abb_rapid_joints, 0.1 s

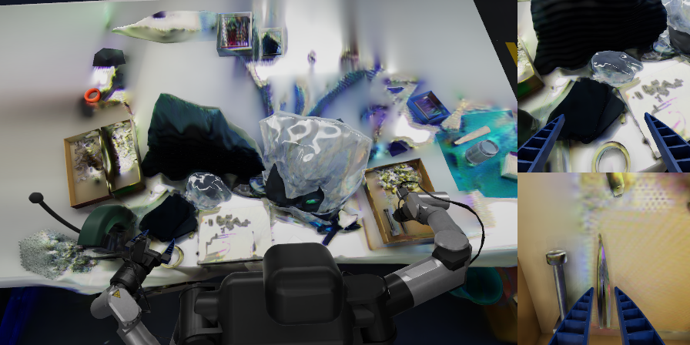R joints -45 -83 75 -67 83 -50 76, 303 -576 37, 3 -13 -99, 15 -98 13, 26. L joints 31 24 57 -123 -87 -77 -36, 245 427 215, 77 -29 -57, -36 -93 -1, 102. Camera 57 50 1328, 36 -1 -93, -5 -100 -1
T_ROB_R: MoveAbsJ [-45.4,-83.2,75.4,-66.6,82.6,-50.0,76.4], vmax, fine, tool0;
T_ROB_R: g_MoveTo 26.2;
T_ROB_L: MoveAbsJ [31.1,24.3,56.6,-122.6,-87.1,-76.7,-35.8], vmax, fine, tool0;
T_ROB_L: g_MoveTo 102.2;

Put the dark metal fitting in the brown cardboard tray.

T_ROB_R: MoveAbsJ [-45.4,-83.2,75.4,-66.5,82.6,-50.0,76.6], vmax, fine, tool0;
T_ROB_R: g_MoveTo 28.2;
